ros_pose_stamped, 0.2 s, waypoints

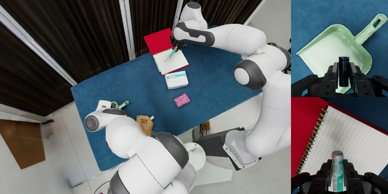R 693 -162 83, -9 19 -98, -90 -44 0, 15. L 451 383 78, 27 -19 -94, -56 -83 0, 15. Camera 169 281 1135, 27 -11 -96, -40 -92 0
right_pose: {position: {x: 0.6935, y: -0.1623, z: 0.0830}, orientation: {x: -0.844, y: 0.527, z: 0.087, w: 0.056}}
right_gripper: {position: 0.0151}
left_pose: {position: {x: 0.4506, y: 0.3833, z: 0.0780}, orientation: {x: 0.943, y: -0.288, z: 0.160, w: 0.051}}
left_gripper: {position: 0.0151}

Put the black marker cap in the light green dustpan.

right_pose: {position: {x: 0.6840, y: -0.1646, z: 0.0820}, orientation: {x: -0.849, y: 0.518, z: 0.092, w: 0.054}}
right_gripper: {position: 0.0000}
left_pose: {position: {x: 0.4536, y: 0.3830, z: 0.0789}, orientation: {x: 0.941, y: -0.290, z: 0.164, w: 0.052}}
left_gripper: {position: 0.0000}
